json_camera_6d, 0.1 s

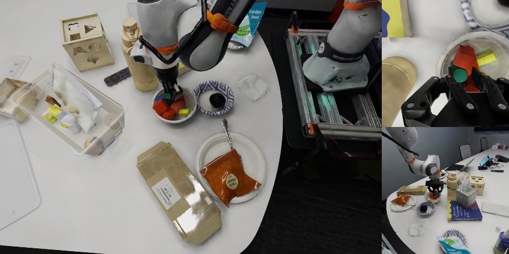R -68 -110 731, 2 47 88, 54 74 -41, 40. Camera 666, 0 -46 -89
{"arm": {"position": [-0.068, -0.110, 0.731], "rotation": [0.842, -0.484, 0.239, 0.540, 0.737, -0.406], "gripper": 0.040}}

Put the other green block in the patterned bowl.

{"arm": {"position": [-0.075, -0.108, 0.735], "rotation": [0.841, -0.474, 0.260, 0.541, 0.743, -0.394], "gripper": 0.036}}
